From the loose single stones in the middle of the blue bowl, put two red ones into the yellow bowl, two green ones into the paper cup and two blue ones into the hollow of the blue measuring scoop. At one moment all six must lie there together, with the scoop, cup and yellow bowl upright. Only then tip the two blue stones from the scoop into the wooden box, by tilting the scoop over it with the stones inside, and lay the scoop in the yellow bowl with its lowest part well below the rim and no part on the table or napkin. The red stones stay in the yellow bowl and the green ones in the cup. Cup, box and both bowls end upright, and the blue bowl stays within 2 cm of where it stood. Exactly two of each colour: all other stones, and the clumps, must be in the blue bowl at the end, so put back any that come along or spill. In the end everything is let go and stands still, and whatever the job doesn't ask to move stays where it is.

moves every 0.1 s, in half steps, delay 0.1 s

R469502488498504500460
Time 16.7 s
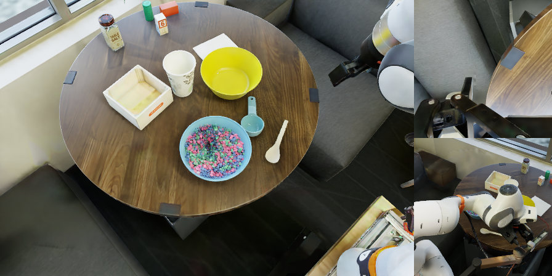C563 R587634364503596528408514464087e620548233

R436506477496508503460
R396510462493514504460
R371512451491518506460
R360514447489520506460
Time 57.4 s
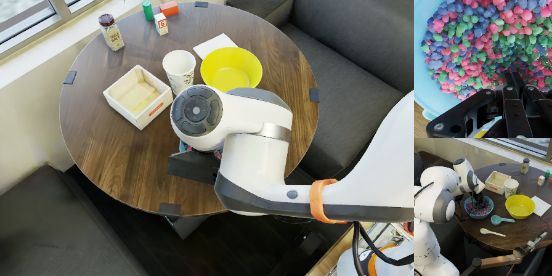C563 R504658334508594533403499526005e594545261

R499440504475490505495
R496446503476490503495
R495462497484492501495
R494476493487494499495
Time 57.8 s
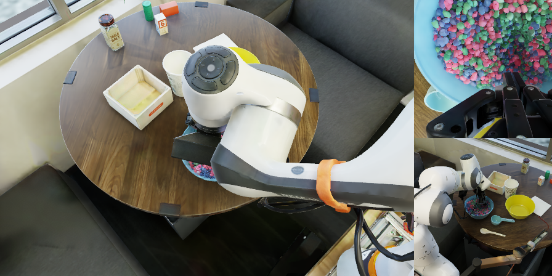C563 R505652335504597525403498523005e596544259

R494486489491494498495
R494488489491496498495
R492488491494496499495
R492488491494496499495
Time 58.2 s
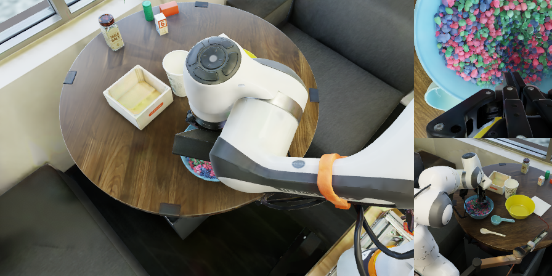C563 R505651335504597523403499522005e596544259

R493488493494496499495
R495492495
R495496497
hold
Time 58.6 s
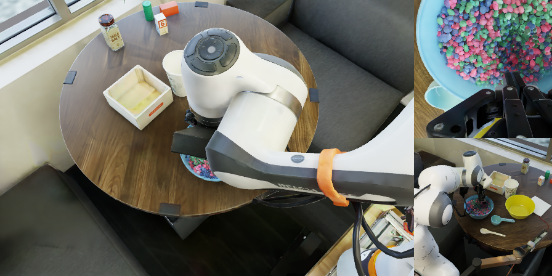C563 R504649334504598520402500521005e596544259

hold
hold
hold
hold
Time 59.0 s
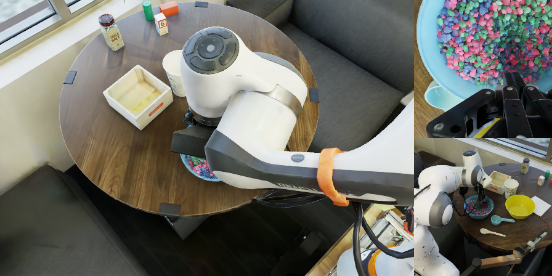C563 R504649334504598520402500520005e596544259

hold
hold
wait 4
R505478505
R514460507500498500495
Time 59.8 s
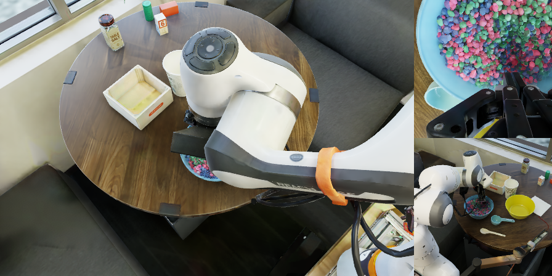C563 R504649334504598520402500520005e597544259

R552452524500490500495
R590452539498480500495
R623464550498474500495
R644480552496472501495
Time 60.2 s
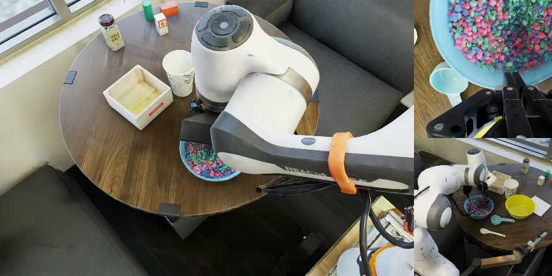C563 R511643341502598519401500513005e600544258

R633516540498476500495
R614542529498478500495
R574568513500484502495
R543582501502490502495
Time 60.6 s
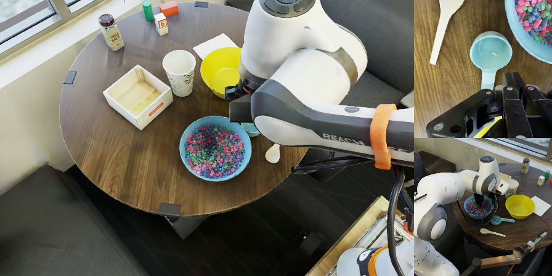C563 R527645348501599516400501503005e606544255

R522580496502496502495
R511574496
R509558502
R507544505
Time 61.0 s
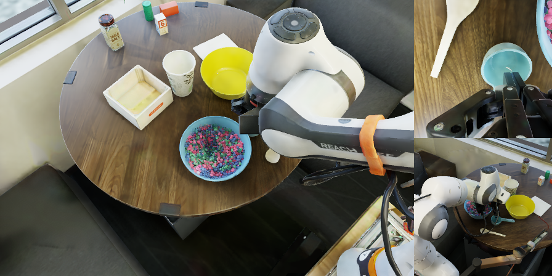C563 R530656347500599515400500500005e605544257

R509528506
R509516506506500501495
R511508506506500501495
R511504506506500501495
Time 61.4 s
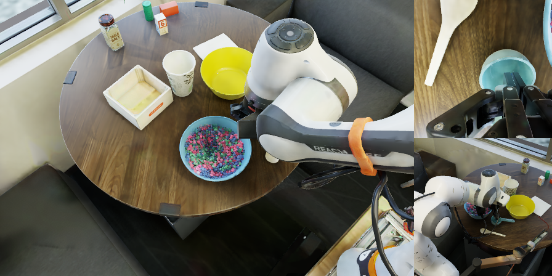C563 R530660347500599515400500500005e603544259

R511504506506500499495
R513504505506500499495
R511504504
R508502500
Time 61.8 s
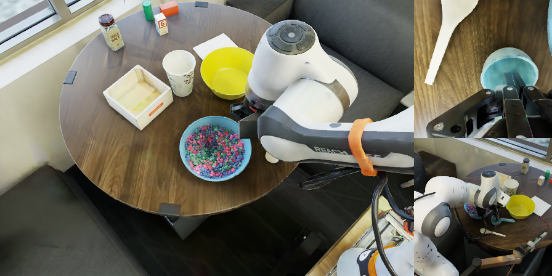C563 R530661348500599516400500500005e603544259

R504498497
R502496498
R502494498
R502496498
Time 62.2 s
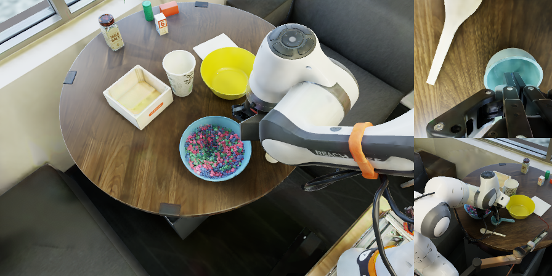C563 R531661348500599517400500499005e603544258

hold
hold
hold
hold
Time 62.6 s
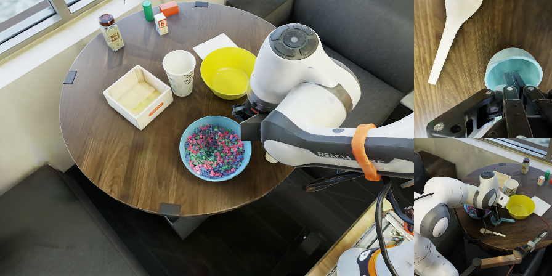C563 R531660347500598518400500500005e604544257

hold
R500500500500500500514
R500500500500500500508
R500500500500500500508
hold
